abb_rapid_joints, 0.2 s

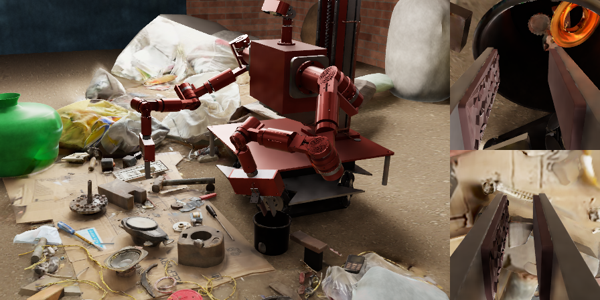R joints 155 -85 -126 -40 33 96 21, 502 -271 71, 2 -1 -100, -6 -100 1, 13. L joints -132 -42 163 -115 -78 90 -105, 228 371 156, -42 -11 -90, 61 -77 -19, 26. Camera 866 1674 898, -33 -88 -34, -94 35 0
T_ROB_R: MoveAbsJ [154.8,-84.5,-125.5,-39.8,32.8,96.3,20.5], vmax, fine, tool0;
T_ROB_R: g_MoveTo 12.8;
T_ROB_L: MoveAbsJ [-132.0,-42.5,163.3,-115.4,-78.1,90.3,-104.8], vmax, fine, tool0;
T_ROB_L: g_MoveTo 26.5;

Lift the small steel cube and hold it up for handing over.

T_ROB_R: MoveAbsJ [153.7,-84.7,-125.1,-41.8,35.0,95.2,27.9], vmax, fine, tool0;
T_ROB_R: g_MoveTo 0.0;
T_ROB_L: MoveAbsJ [-132.1,-42.6,162.9,-114.8,-78.7,90.3,-103.9], vmax, fine, tool0;
